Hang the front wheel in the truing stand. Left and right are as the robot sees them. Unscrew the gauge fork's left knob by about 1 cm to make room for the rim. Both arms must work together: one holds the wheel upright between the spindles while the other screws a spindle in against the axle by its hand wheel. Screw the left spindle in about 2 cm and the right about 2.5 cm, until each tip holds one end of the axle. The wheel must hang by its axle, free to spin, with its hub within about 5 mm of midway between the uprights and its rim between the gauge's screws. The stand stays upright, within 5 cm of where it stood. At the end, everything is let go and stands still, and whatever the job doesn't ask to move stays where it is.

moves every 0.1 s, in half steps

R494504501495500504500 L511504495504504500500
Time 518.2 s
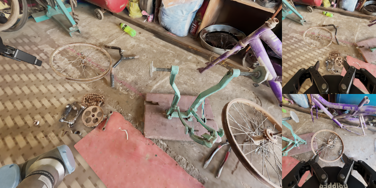C556 R638584255515587546594501467088 L397584344515588545594502466087

R487510501490500507500 L522506490509510500500
R482514504485498511500 L532510488512514501500
R478516505481498512500 L539512485513518501500
R476518504480498515500 L543514483515518500500
R480514504483500512500 L536512487513516501500
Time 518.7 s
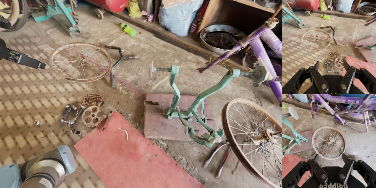C556 R635586256511591540595503468088 L401585343518586549591504459087

R479514503484500514500 L536512487513516501495
R479514503484500514500 L537512486513516501495
R479514503482500514500 L539512485513516501495
R477514501480500515500 L543512483515518500490
R475514502480500515500 L545514483515518500500
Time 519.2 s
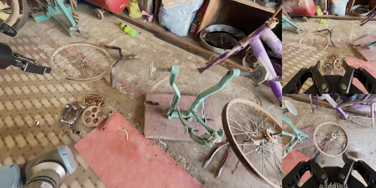C556 R632588256504595531594507467088 L407587340522582553588508452082

R481512502483500512500 L536510487513516501500
R481510502484500514500 L537510486513516501500
R481510502484502514500 L537512486513516501500
R478510501482502514500 L541512484515518500500
R477510501480502515500 L543514483515518500500
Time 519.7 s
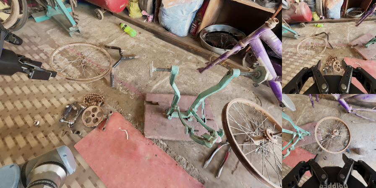C556 R629590256498597524594510466088 L412588338526578557584511447077

R474510500480502515500 L545514483515520500500
R480508500484502514500 L535510485513516501500
R480508500484502514500 L535510485513516501500
R481506502484502514500 L537512484513516501500
R478506501482502514500 L539512485515516500500
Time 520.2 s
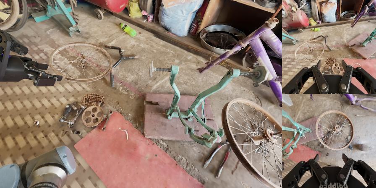C556 R625591256490599514592514464088 L418590336531574560578516440077

R477506501481504517500 L543514483515518500500
R477506501481504517500 L545514483516518502500
R481504502484504514500 L537510486513516501500
R481502502484504514500 L537510486513516501500
R481502502484504514500 L537510484513516501500
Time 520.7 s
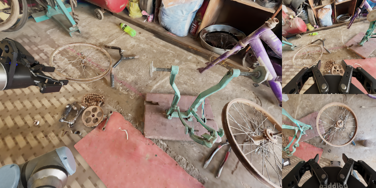C556 R622592256483598505590518461088 L424592334536569562573521435077

R479502503484504514500 L540512482515518500500
R477502503483504516500 L542514482515518500500
R477500501481504517500 L545514483515518500500
R481500502486504513500 L536512487513516501500
R481498502484504514500 L537510486513516501500
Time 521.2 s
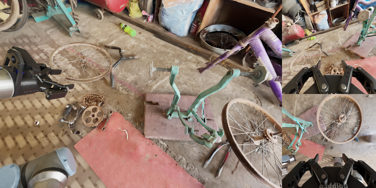C556 R619593256475597497588521458088 L430594331542565564567526430077

R482498504484506514500 L537512484513516501500
R480498504483506516500 L540512482515518500500
R480498504483506516500 L542512482515518500500
R478498505481506517500 L544514481516518502500
R483498505486506513500 L537510484513516501500
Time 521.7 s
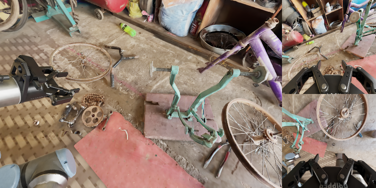C556 R616592257468594490585524453088 L436595329547560565560532427077

R483496505486506513500 L537510484513516501494
R484494507486506513500 L537512484513516501494
R482494508484508514500 L540512482513518501494
R482494508483508516500 L543514483515518500490
R480494509481508517500 L545514483515518500500
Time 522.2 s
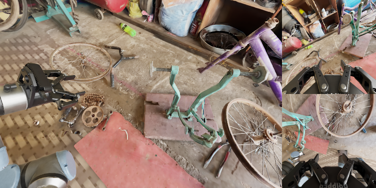C556 R613592258461590483582526449088 L441597326552555565554538424071

R485494506484506514500 L537510484513516501500
R484494507484506514500 L537510484513516501500
R484492509484508514500 L538510483513516501500
R482492510484508514500 L540512482515518500500
R483490512483510516500 L544514481515518500500
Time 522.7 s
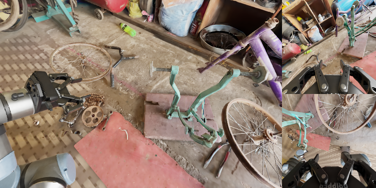C556 R611591259453586478578527443088 L447599324558551564547544423067

R483490512483510516500 L544514481515518500500
R487492510486508513500 L535512485513516501500
R488492512486508513500 L537512484513516501500
R486492513486508513500 L537512484513516501500
R487490515484508514500 L540514482513518501500
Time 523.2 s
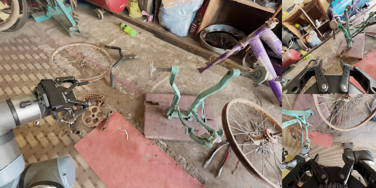C556 R609590260446580473573528438088 L453600321563546563540550423067

R485490515482510514500 L542514482515518500500
R486488517482510514500 L544514481515518500500
R489490514486508513500 L537512484512516501500
R489490516486508513500 L537512484512516501500
R488490518486510513500 L537512484513516501500
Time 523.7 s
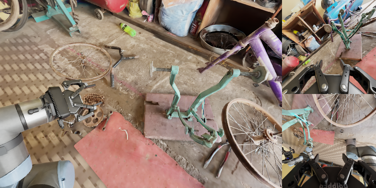C556 R606588262440574469568528432088 L459602319568542560533555424067

R489490520484510514500 L540514482513516501500
R487488521484512514500 L542514482515518500500
R487488521482512514500 L544516481515518500500
R490490517486510513500 L535512485513516501500
R491490519486510513500 L536512482513516501495
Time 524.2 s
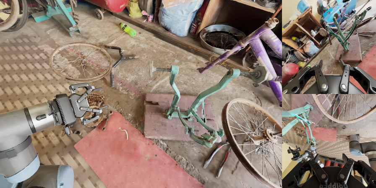C556 R605587265433567467563527427088 L464604317573538557527561425067

R492490521486510513500 L536512482513516501495
R493490523484510514500 L540514481513518501495
R492488526484512514500 L543514479515518500490
R492488527482512514500 L544516481515518500500
R493490523485510511500 L537512484512516501500
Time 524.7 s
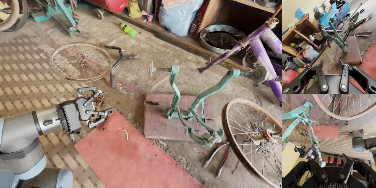C556 R603585268427559466556525421088 L470606314578534553520567428061

R493490525485510511500 L535512485513514501500
R494490527485512511500 L536512482513516501500
R496490530483512512500 L540512481516516502500
R495488533482514514500 L541512480518518501500
R497490532482514514500 L541512480518518501500
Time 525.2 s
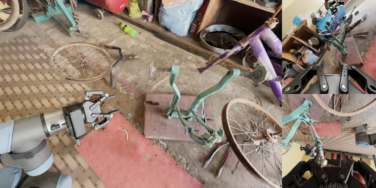C556 R602584272421552466550521416088 L476607311582530549513573432057

R496490535482514514500 L541512480520518500500
R497490538480514515500 L543510479520518500500
R498490540480516515500 L542510477522518499500
R499490542479516516500 L544510476523518499500
R500492535481514512500 L537508480519514498500
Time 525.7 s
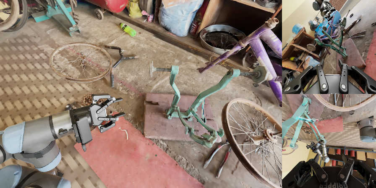C556 R602582278415542467542516411088 L482608308586525544508579440057

R502492539481514512500 L537508480520514500500
R502492540481516512500 L537506480522514499500
R502492545480516513500 L539506479523516499500
R504492549480518513500 L541504480525516498500
R504494540483514512500 L534502483522514499500
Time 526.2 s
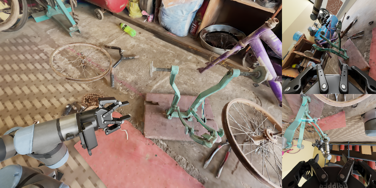C556 R602581284410533471534509406088 L488609305590520540504586449057

R505496541483514512500 L534502483522514499500
R507498541482514510500 L534502483522514499500
R507498545481516511500 L536502482522514499500
R508500549481516511500 L538502481523514499500
R508500544482516510500 L534502483519514498500
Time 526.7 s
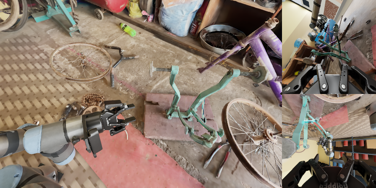C556 R603580290406525475526502404088 L493610303592515535501591458057

R508500544482516510500 L534502483521514497500
R511502545482516510500 L534504483521514497500
R512502547481516511500 L535504480522514499500
R513504549481516512500 L537504480522514499500
R512504547481516512500 L535502480522514499500
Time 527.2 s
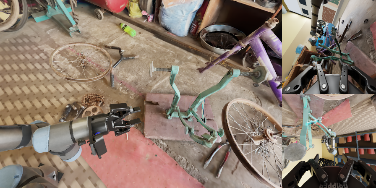C556 R604580296403518481518494402088 L498610300595511530499595468057

R514506546482516510500 L535502480522514499500
R515508548482516510500 L535502480522514499500
R516508547482516510500 L535502480522514499500
R517510549482516510500 L535504480522514499500
R517510549481516511500 L536504482522514499500
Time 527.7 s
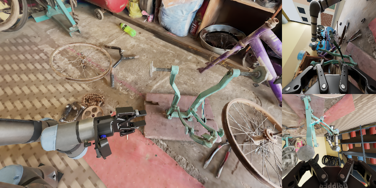C556 R606581303401511488511486402088 L503611297597508524497598479057

R515508539484512507500 L529502485517512499500
R515510539485512506500 L529502485517512499500
R515512539485512506500 L529502485517512499500
R518512540484514507500 L530502483519512498500
R518514542484514507500 L531504482519512498500
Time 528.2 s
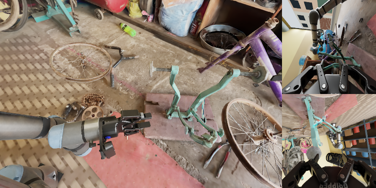C556 R608583309400506493505478403088 L508611295598505519497599489057

R519514544484516507500 L531504482519512498500
R518514540485514506500 L528504484517512499500
R518516540485514506500 L529502485517512499495
R519518540484514507500 L529502485517512499495
R520518541484514507500 L530502485519512498495
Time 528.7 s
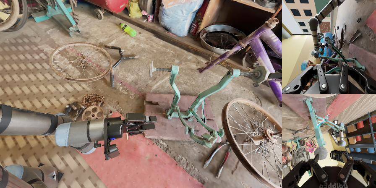C556 R611584315400503500499471404088 L512611293599504514497600497057

R523520542484514507500 L530504485519512498490
R523520542484514507500 L530504483519512498500
R523520542484514507500 L530504483517512499500
R516516532487510506500 L522502486513508499500
R511512521493506503500 L525502487514510498500
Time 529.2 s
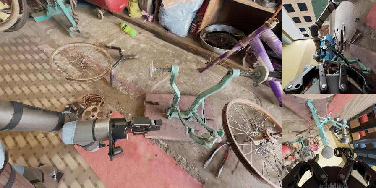C556 R614587321400499507494463408088 L516612290600502508498600507047

R506508513496504502500 L527502486515510500500
R503504507 L529502485517512499500
R502502504 L528504484517512499500
L526504484517512499500
L524504485515510500500
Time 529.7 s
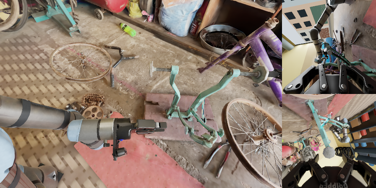C556 R614588322400499508493462408088 L520612289600501503499599515047

L521502489513508499500
L519502489513508499500
L519502489511508500500
L518502490511506500500
L516502491509506500500
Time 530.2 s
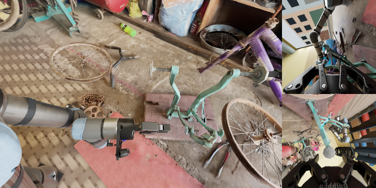C556 R614588322400499509492461408088 L523613287600500498500598522047

L516502491508506499500
L514502492508506499500
L513502494506506499500
L510502493506504499500
L511502495506504499500
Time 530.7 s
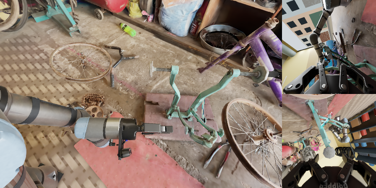C556 R614588322400499509492461408088 L525613286600500496501597526047

L511502495504504500500
L509502496504504500500
L508502494504504500500
L508502494504504500500
L508502494504504500500
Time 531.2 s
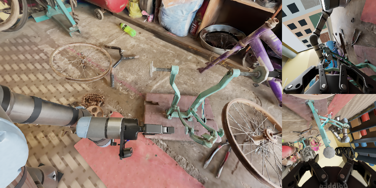C556 R614588322400499509492462408088 L526613285600500494502596528047

L508502494504504500500
L509502496
L509502496504504500500
L509502496504502500500
L507502497
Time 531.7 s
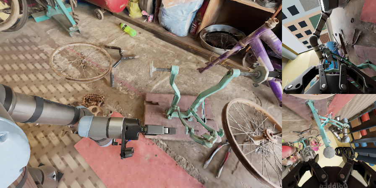C556 R614588322400499509492462408088 L527613285600500492502595531047

L505502496
hold
hold
hold
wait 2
R500500500546500495500 L501500502453500503500
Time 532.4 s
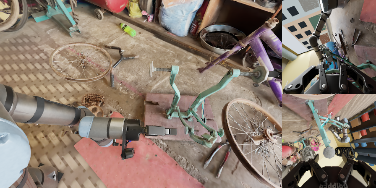C556 R614588322400499509492462408088 L528613284600501492502595531047

R500500500594500491500 L501500502406500509500
R500500500639500487500 L498500501361500511500
R500500500668500485500 L498498501332500515500
R488498503640502487500 L498500501342500512500
R478496505605502491500 L498498501361500511500
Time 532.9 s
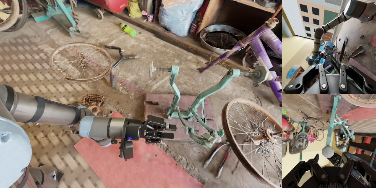C556 R614588322400499508492524403088 L528613284600501492497594467047

R466494508571502493500 L498498501378500510500
R458492509546502495500 L500498500395500509500
R460492509529502496500 L500500500414500507500
R460492509521502497492 L508498503437500506500
R462494508517502499492 L517496504456500504500
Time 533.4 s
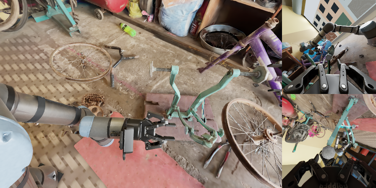C556 R609587324400500509492548413088 L528613284600501492493565424047

R464494507515500500492 L521496504471500504500
R464494507513500499490 L526494504481500502500
R467494505513500499500 L526494504486502502500
R470494507511502500500 L526496504489502500500
R472494506511502500500 L523496503492502501500
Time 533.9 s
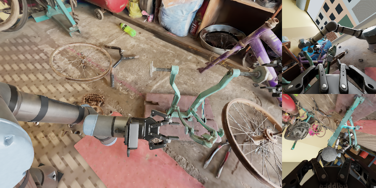C556 R604587325400500510492554416078 L532613285600501491492556418047

R480496504508502499500 L517496504494500501500
R486498502 L516496502494500501494
R492498501 L514496503494500501494
R496498500 L514496503494500501494
R498500501 L514498503494500501490
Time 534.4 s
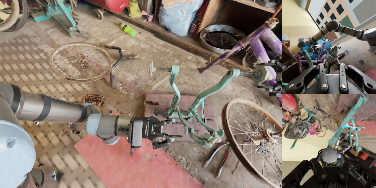C556 R602586325401500510491557418078 L534612285600501491492553416042

R498500501 L514498503494500501500
L514498503
L512498503
L512498501496502500500
L510498502496502500505
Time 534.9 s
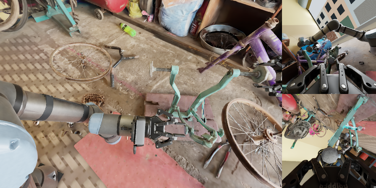C556 R602586325401500510491557418078 L536612286600501491492551415037

L510498502496502500505
L509498500496500500505
L509498500496500502505
L507498501
L507498501
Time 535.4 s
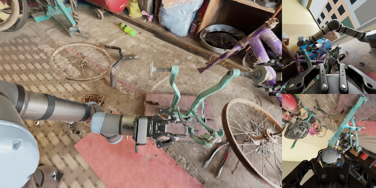C556 R602586325401500510491557418078 L538612286600501490491549414042

L507496501497500499500
L507496501
L507496501496500500500
L507498501
L505498502
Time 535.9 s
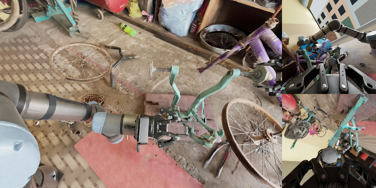C556 R602586325401500510491557418078 L539611286600501490491548413042

L504498500
hold
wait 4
R498500501 L497500499
R498500501498498501500 L495500498
R496498502 L495500498
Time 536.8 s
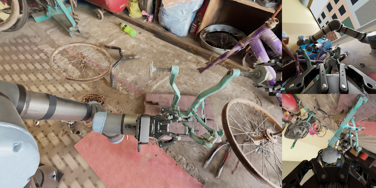C556 R602586325401500510491557418078 L539611286600501490491547412042

R496498502 L492500497
R496498502 L492502497
R496498502500498500500 L492502497500498500500
R496498502 L492502497
R495498502 L492502497
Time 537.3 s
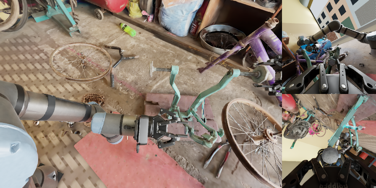C556 R601586326400500509492556418078 L538611286600501491491548412042

R496498502500498500500 L492502497
L492502497
L495502498
L496502500
hold
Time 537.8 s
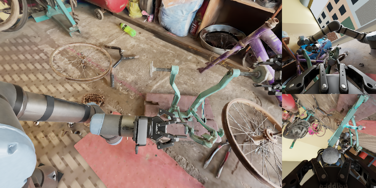C556 R601586326400500508493556418078 L537611285600501491492548412042

L498500501451498504468
L498500501404498509468
L500500500360498513468
L500500500330498515490
L500502500315498516480
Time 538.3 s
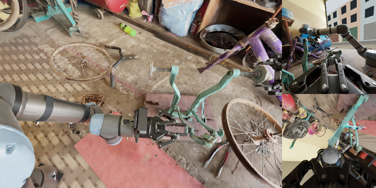C556 R601586326400500508493556418078 L537611285600501491491500400030

L500502500307498517480
L500502500300498517480
L500502500291498517490
L501500497285498518490
L501500497277498519490
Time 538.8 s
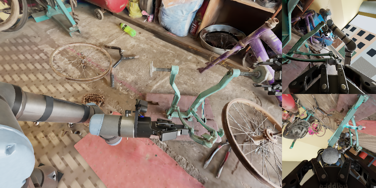C556 R601586326400500508493556418078 L537611286600501491495422437030

L501500497271498520490
L501500497264498520490
L501500497255500520490
L501500497249500520490
L501500497241500522490
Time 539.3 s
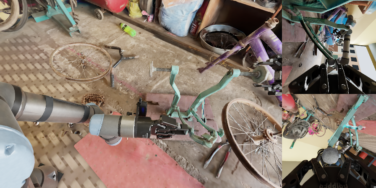C556 R601586326400500508493556418078 L537612286600501492503402521030

L501498497235500522490
L501498497228498521490
L501498497219498522490
L501498497213498523490
L501498497205498524490
